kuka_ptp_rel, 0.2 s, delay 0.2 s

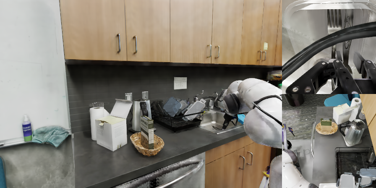R joints -54 71 -22 -49 45 127 -94, 407 -742 51, 33 -10 -94, -15 98 -15, 29. Camera 24 541 523, 74 -66 -12, -67 -75 -3

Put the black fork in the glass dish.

PTP_REL {A1 1.00, A2 -8.46, A3 -0.17, A4 -10.81, A5 -0.55, A6 1.40, A7 -2.92}
GRIP(28.5)
